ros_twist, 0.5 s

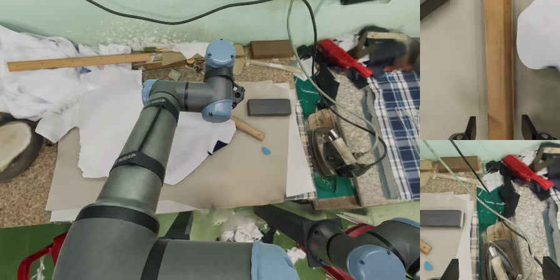R 370 -378 420, 48 -2 -87, -3 -100 0, 88. L 581 89 56, 0 0 -100, -82 58 0, 53. Camera 291 159 748, 20 -6 -98, -9 -100 4

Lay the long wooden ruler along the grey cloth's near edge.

right_twist: {linear: {x: 0.000, y: 0.000, z: 0.000}, angular: {x: 0.00, y: 0.00, z: 0.00}}
right_gripper: {position: 0.088}
left_twist: {linear: {x: 0.001, y: 0.001, z: 0.001}, angular: {x: 0.00, y: 0.00, z: 0.00}}
left_gripper: {position: 0.053}
